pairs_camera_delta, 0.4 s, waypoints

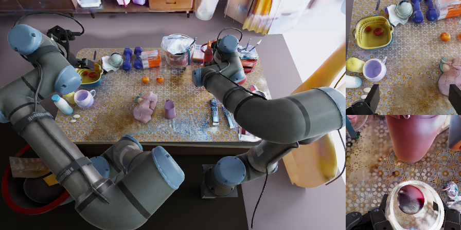R 237 -256 1099, 1 13 99, 100 0 -1, 60. L -382 -195 797, 0 -1 100, 100 2 0, 88. Camera 1019, 0 -49 -87

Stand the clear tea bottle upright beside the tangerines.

R: position x=-23 y=-5 z=-1 rotation rx=+0.1 ry=-1.3 rz=-2.2 grip=-40
